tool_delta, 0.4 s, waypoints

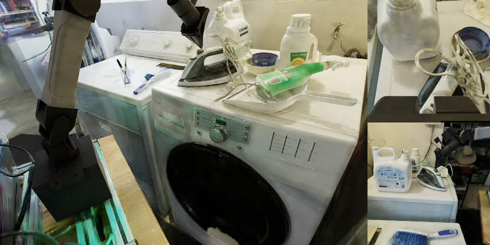R 46 190 797, 50 68 54, 74 0 -68, 0. Camera 338, -4 55 83, 100 8 0

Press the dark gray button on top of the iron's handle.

R517499445500492501500
